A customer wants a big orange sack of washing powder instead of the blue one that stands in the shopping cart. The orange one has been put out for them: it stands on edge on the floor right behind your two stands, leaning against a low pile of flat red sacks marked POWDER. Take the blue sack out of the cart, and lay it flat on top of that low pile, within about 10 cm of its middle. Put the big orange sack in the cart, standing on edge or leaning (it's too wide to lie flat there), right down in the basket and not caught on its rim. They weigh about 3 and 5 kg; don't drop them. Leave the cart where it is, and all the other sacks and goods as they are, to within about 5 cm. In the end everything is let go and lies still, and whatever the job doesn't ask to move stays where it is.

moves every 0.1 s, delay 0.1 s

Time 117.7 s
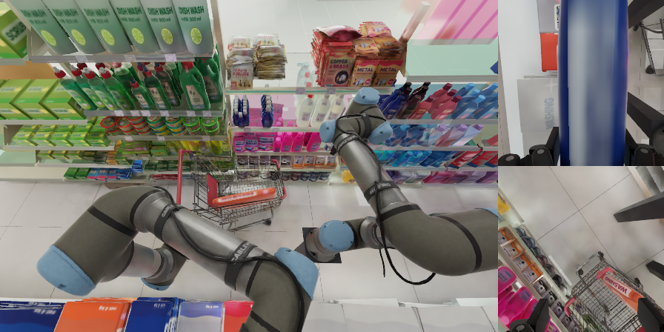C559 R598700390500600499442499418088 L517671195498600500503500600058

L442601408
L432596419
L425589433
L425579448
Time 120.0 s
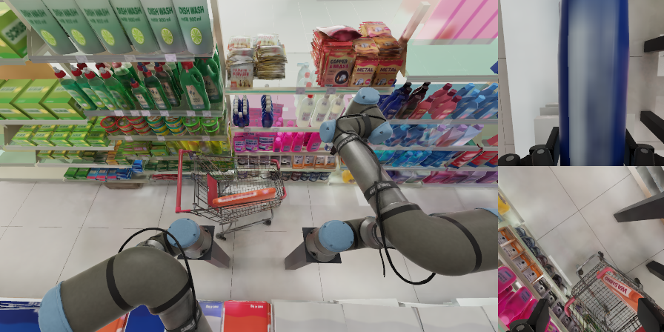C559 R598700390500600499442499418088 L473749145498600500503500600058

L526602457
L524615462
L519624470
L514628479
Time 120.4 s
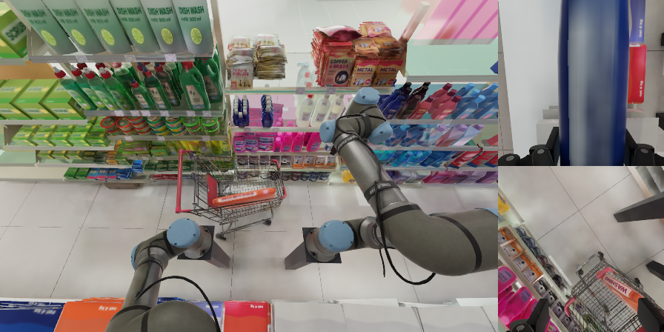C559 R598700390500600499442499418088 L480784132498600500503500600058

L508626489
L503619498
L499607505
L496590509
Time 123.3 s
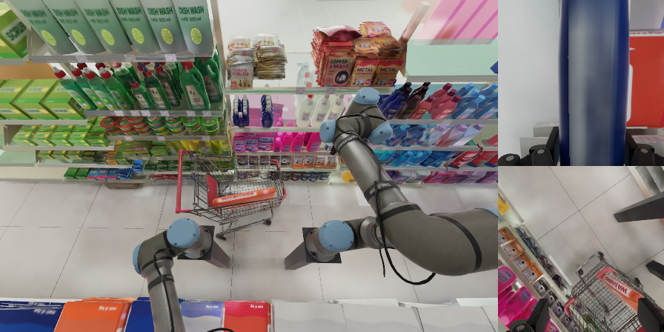C559 R598700390500600499442499418088 L480855134498600500503500600058

L502500496
L502499496
L502499496
L502500496
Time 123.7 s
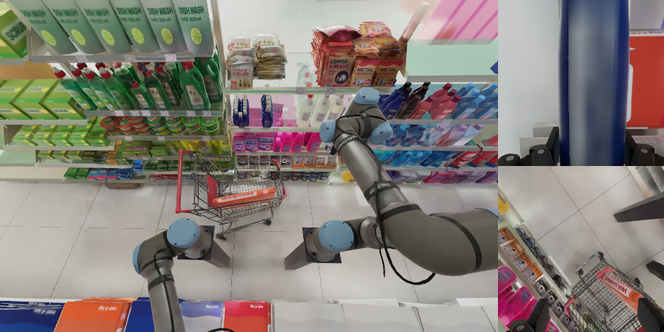C559 R598700390500600499442499418088 L480856134498600500503500600058

L502500496
L502499496
L502499496
L502500496
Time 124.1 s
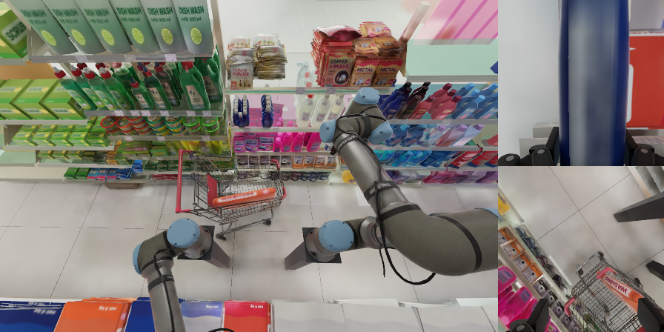C559 R598700390500600499442499418088 L480857134498600500503500600058

L502501496
L500500500500500500490
L500500500
hold
hold
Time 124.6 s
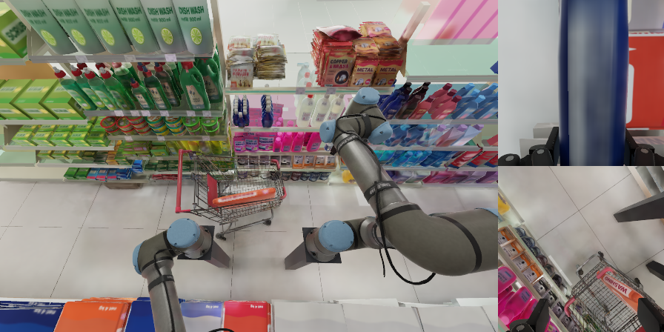C559 R598700390500600499442499418088 L480857134498600500503500600058

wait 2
L502500505498500499490
L502499511495500499490
L503499516493500499490
L504499516493500500490
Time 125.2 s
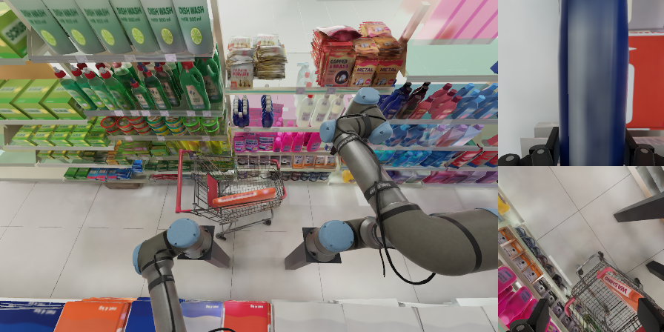C559 R598700390500600499442499418088 L480857136499600497503503600058

L504499515493500500490
L504499515493499499490
L504499515493499499490
L504498510495499499490
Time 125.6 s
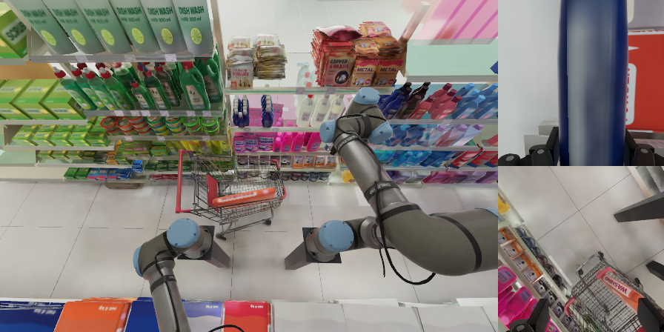C559 R598700390500600499442499418088 L480857142499599489502511599058

L503500510495500500490
L502501511495500500490
L502501514494500500490
L502501514494500500490
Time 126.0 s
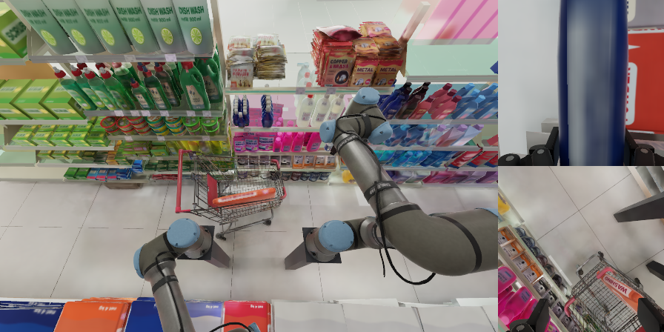C559 R598700390500600499442499418088 L481858147499598483502517598058

L501502515494500499490
L501502515494500499490
L501502515494500500490
L502501513494500500490
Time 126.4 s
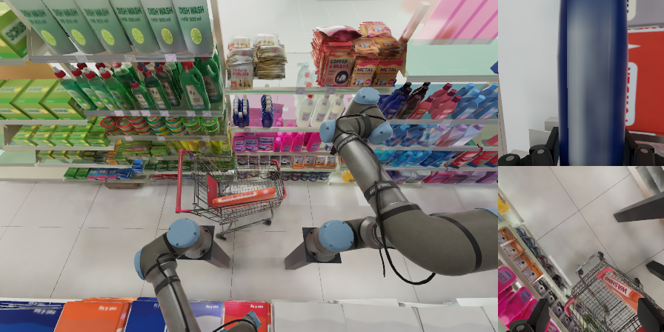C559 R598700390500600499442499418088 L481858153499597476502524597058

L502502513494500500490
L501503513494500499490
L502503513494500500490
L502504514494500500490
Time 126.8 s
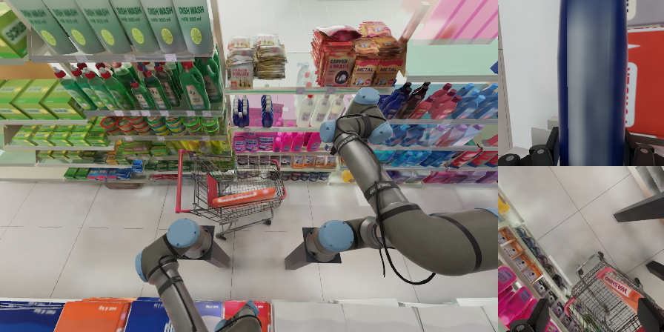C559 R598700390500600499442499418088 L481860159499595469502531595058

L502504514494500500490
L501504514493500500490
L501504514493500500490
L501504513494500500490
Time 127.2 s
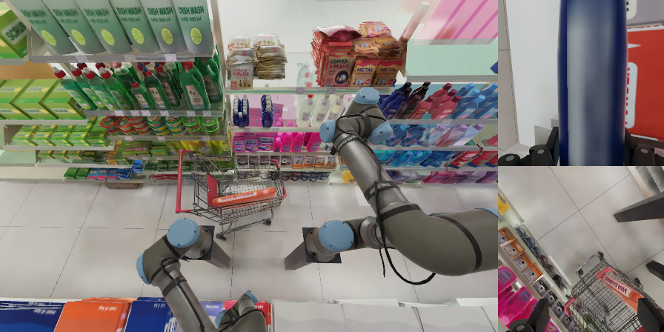C559 R598700390500600499442499418088 L481862164498592462502539592058

L501504513494500499490
L501505513494500499490
L502506514494500500490
L502506513494500500490
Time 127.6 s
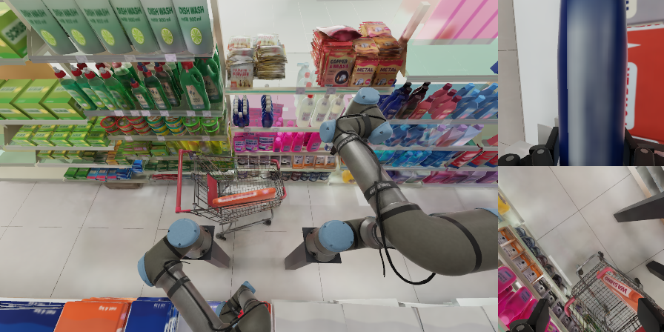C559 R598700390500600499442499418088 L481863169499590456502544590058

L502506513494500500490
L501506514494500500490
L501506514494500500490
L500506513494500500490
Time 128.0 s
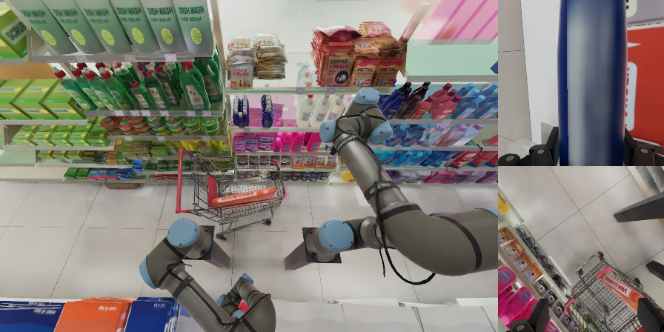C559 R598700390500600499442499418088 L482866174498586449502551586058

L500507513494500500490
L500508512494500500490
L501508513494500500490
L501509512494500500490
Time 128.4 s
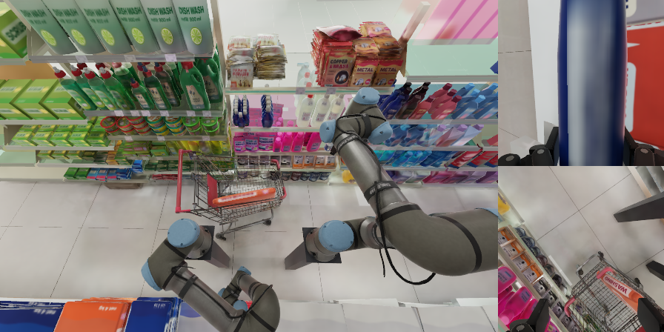C559 R598700390500600499442499418088 L482869179498583444502556583058

L500509513494500500490
L500509513494500500490
L500509513494500500490
L500508512495500500490
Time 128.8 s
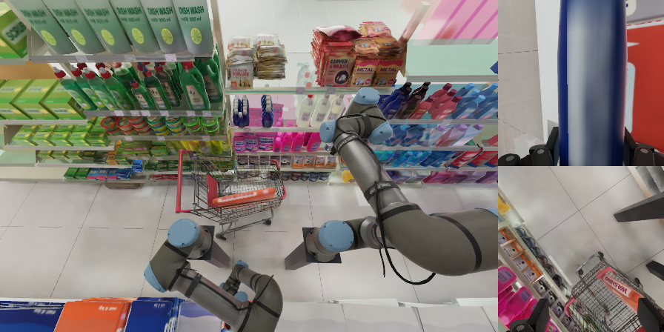C559 R598700390500600499442499418088 L482872183498578438502562578058

L500509512495500500490
L500510512494500500490
L500511512494500500490
L500511512494500500490
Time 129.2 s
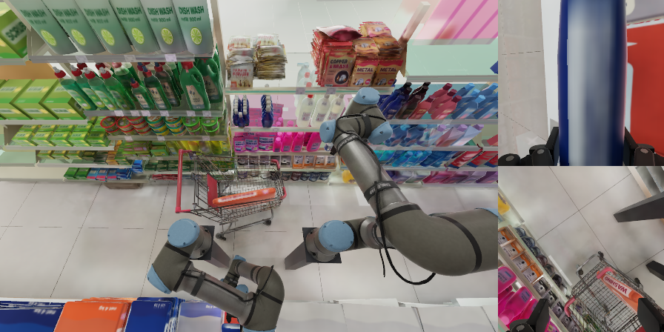C559 R598700390500600499442499418088 L482876188498573432502568573058

L500510512494500500490
L500511512494500500490
L500511512494500500490
L500510511495500500490
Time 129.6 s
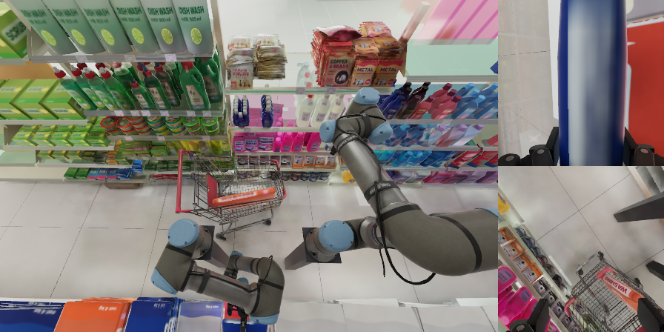C559 R598700390500600499442499418088 L482879192498569428502572569058

L500511511494500500490
L500511510494500500490
L500512510494500500490
L499511509494500500490
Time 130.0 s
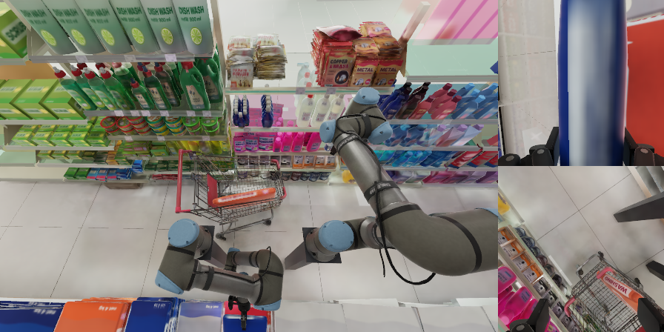C559 R598700390500600499442499418088 L483883196498564423501577564058

L499512510494500500490
L499512510494500500490
L500512510494500500490
L500511509495500500490
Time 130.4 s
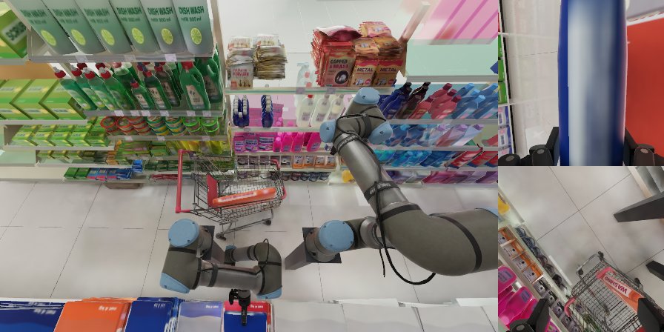C559 R598700390500600499442499418088 L482888200497558418501582558058

L500512509494500500490
L500512508494500500490
L500513509494500499490
L500513508494500499490
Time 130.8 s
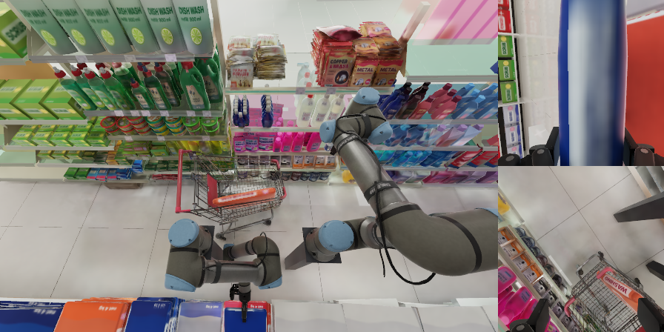C559 R598700390500600499442499418088 L483892203497553415501585552058

L500513508494500500490
L500513508494500500490
L499513508494500500490
L500512508494499500490
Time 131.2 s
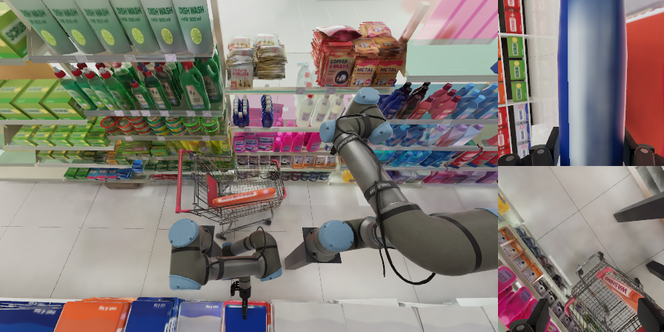C559 R598700390500600499442499418088 L482897206497547412501589547058

L501512507494499500490
L501512507494500500490
L500513506494500500490
L500514506493500500490
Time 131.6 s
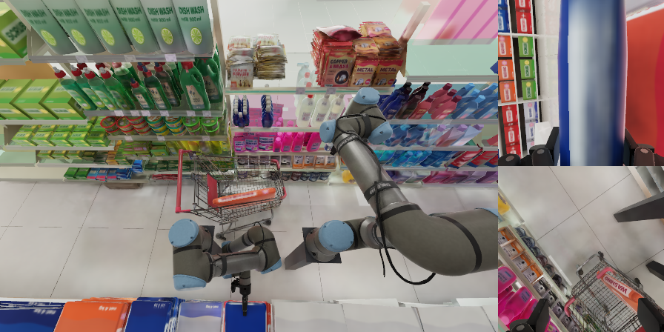C559 R598700390500600499442499418088 L483902209497540408501592540058

L500514506493499500490
L500514507493500500490
L500514507494500500490
L500511505495500500490
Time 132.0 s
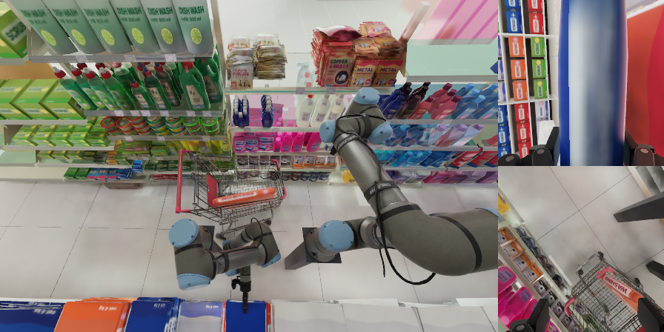C559 R598700390500600499442499418088 L483907212497532405501595532058

L500512504495499500490
L500512504495499500490
L500515505494500500490
L499515505494500500490
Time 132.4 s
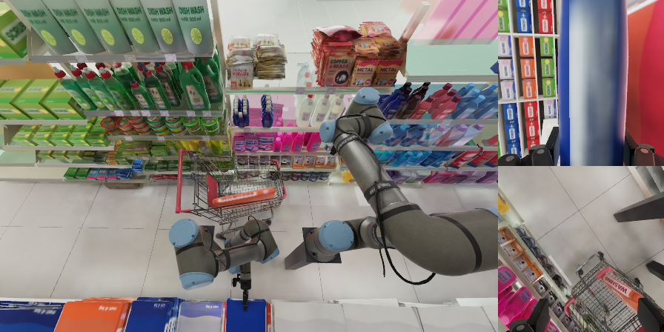C559 R598700390500600499442499418088 L483911213498526404501596526058

L499515505493500500490
L499514505494500500490
L499513505494500500490
L499509503496500500490
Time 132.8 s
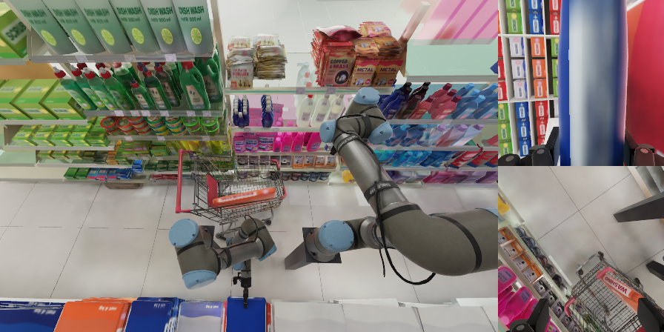C559 R598700390500600499442499418088 L483917215497519402501598519058

L500509502496500500490
L500508501496500500490
L500510502496500500490
L499509501496499500490
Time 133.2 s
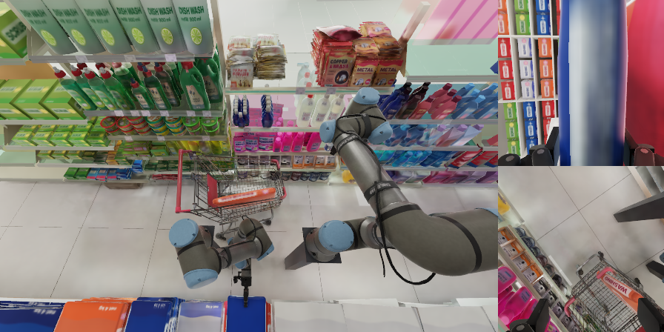C559 R598700390500600499442499418088 L483920216497513401501599513058

L499508501497500500490
L499507501497500500490
L499506501
L499506501497500500490
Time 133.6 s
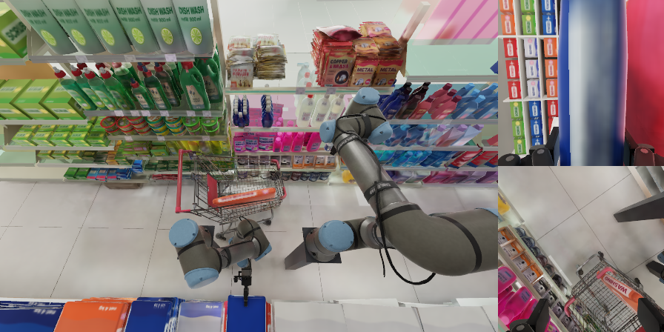C559 R598700390500600499442499418088 L483923217497510401501599510058

L499505501
L499505500497499500490
L499504500
L499504500
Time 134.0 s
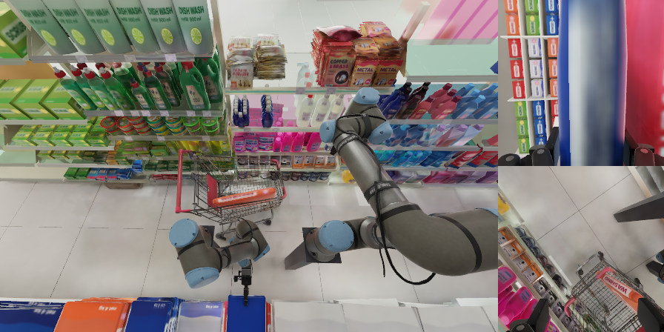C559 R598700390500600499442499418088 L483925217498507400501600507058

L499503500499500501490
L499503500
L499503500498500500490
L499502500
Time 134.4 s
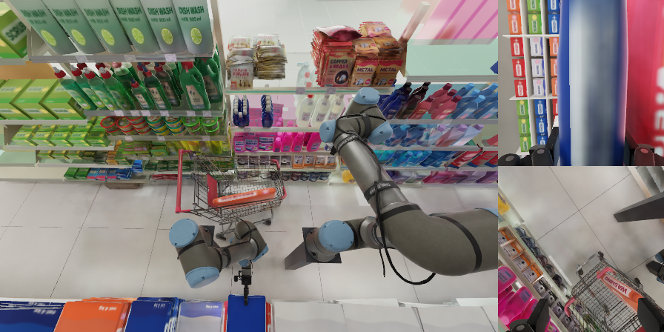C559 R598700390500600499442499418088 L483926217498506400501600506058

L499502500
L499502500499500501490
L499503500
L499503500498500501490
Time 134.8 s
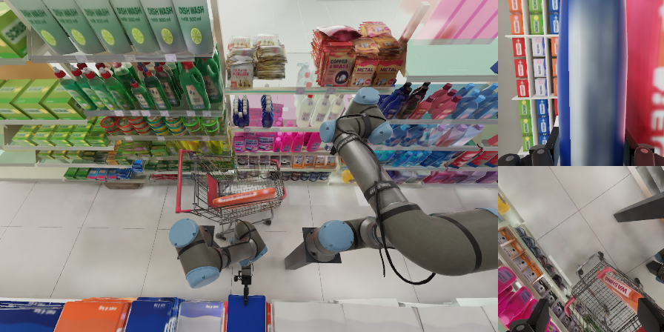C559 R598700390500600499442499418088 L483927218498505400501600505058

L499502500
L499502500
L499502500499500500490
L499502500
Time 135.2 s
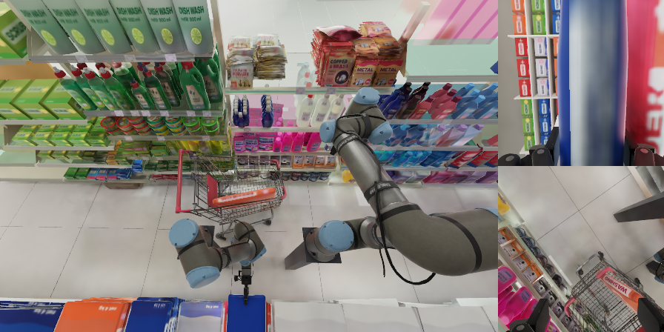C559 R598700390500600499442499418088 L483928218498503400501600503058

hold
hold
hold
hold
L499500501499500500514
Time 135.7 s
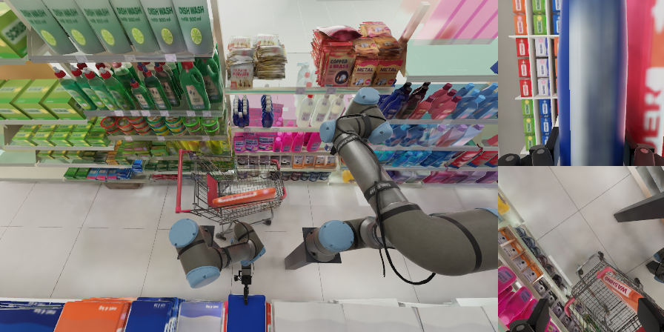C559 R598700390500600499442499418088 L483928218498503400501600503058

L499501502499500500511
L500502506500500500511
L501503508
L501503513500500500505
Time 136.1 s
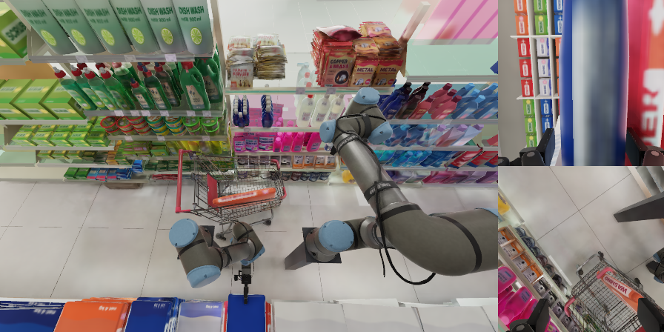C559 R598700390500600499442499418088 L483929219498502400501600502069

L501502515500500500505
L500501511500500500505
L500500510500500500512
L501501513500500500512
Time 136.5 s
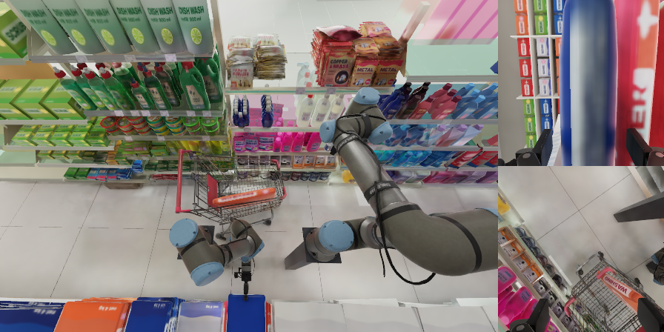C559 R598700390500600499442499418088 L483929223498502400500600502075

L501501518500500500512
L500501517
L501500517
L501500516
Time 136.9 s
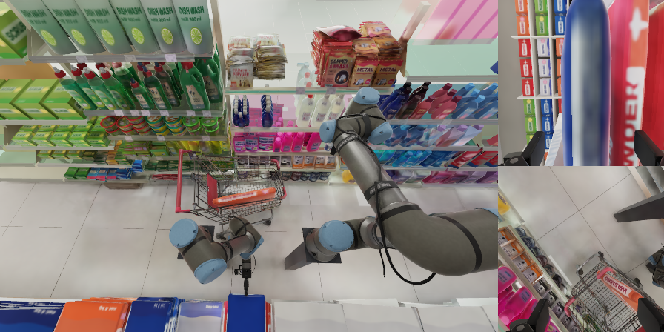C559 R598700390500600499442499418088 L483929229498502400500600502087

L501500515
L501479511
L501457507
L503439502504500500500
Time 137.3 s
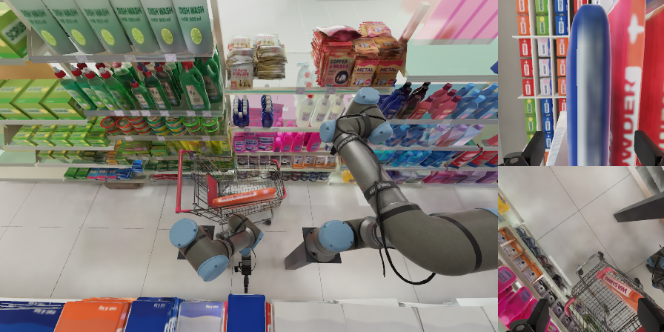C559 R598700390500600499442499418088 L483925233498502400500600502087

L504441499508500499500
L506441493514500500500
L506443490517500500500
L507442487519500500500
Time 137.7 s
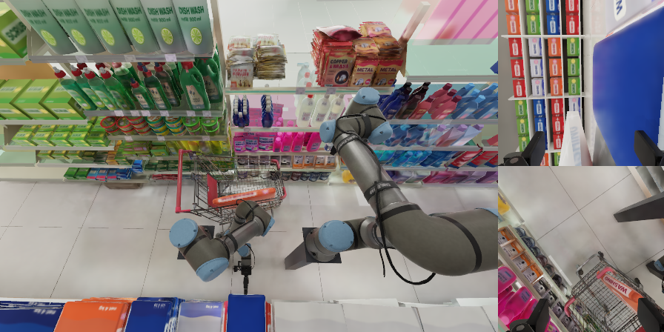C559 R598700390500600499442499418088 L484904232498513401501599513087

L507443487519500499500
L505463492512500500500
L503484497505500500500
hold
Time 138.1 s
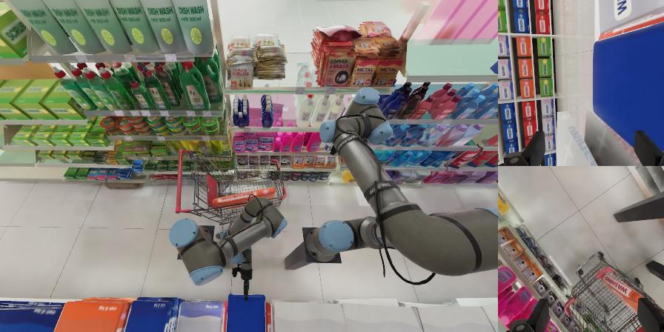C559 R598700390500600499442499418088 L485886228498531405501595531087

hold
hold
hold
hold
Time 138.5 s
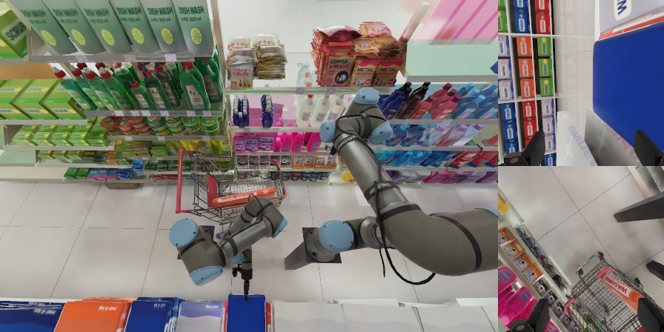C559 R598700390500600499442499418088 L485886228498531405501595531087

hold
hold
hold
hold
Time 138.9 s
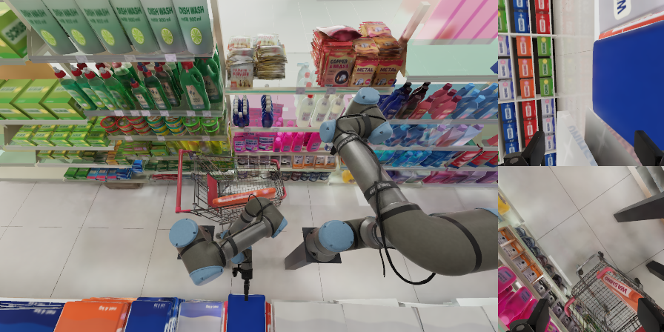C559 R598700390500600499442499418088 L486887228498531405501595531087

hold
hold
hold
hold
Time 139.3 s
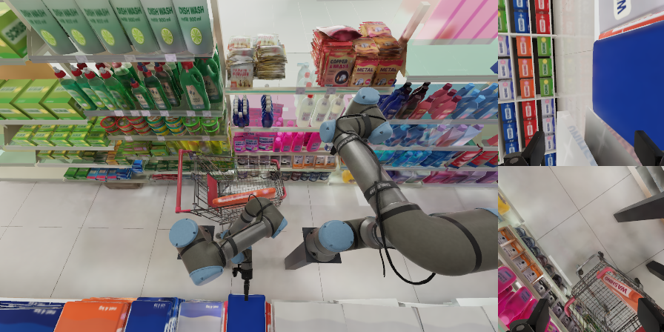C559 R598700390500600499442499418088 L486887228498531405501595531087

hold
hold
hold
hold
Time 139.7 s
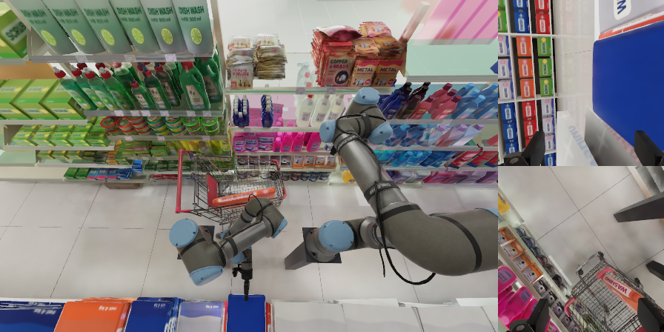C559 R598700390500600499442499418088 L486887228498531405501595531087

done
